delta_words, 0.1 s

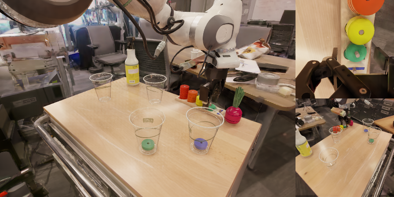R 230 326 552, 0 100 1, 73 0 69, 66. Camera 355, -1 47 88, 100 2 0

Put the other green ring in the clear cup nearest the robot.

R right 1 down 2 near 1 cw 1 close 1
